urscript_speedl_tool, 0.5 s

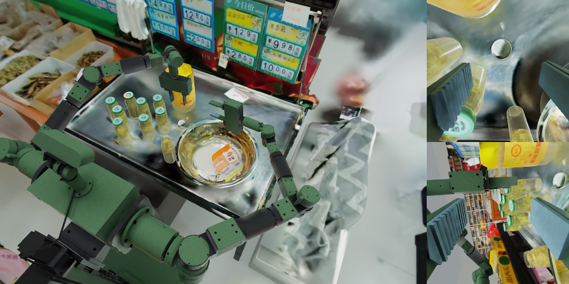R 0 851 810, -80 15 58, 9 99 -14, 62. L -180 926 938, 1 100 -4, 92 -3 -38, 65. Camera 1109, 0 81 59, 100 0 0

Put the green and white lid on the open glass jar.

speedl(in_tool([-0.018, 0.006, -0.033, 0.14, -0.07, 0.18]), a=5) # right
rq_move(53) # right
speedl(in_tool([-0.003, 0.006, 0.175, 0.02, -0.05, 0.02]), a=5) # left
rq_move(60) # left
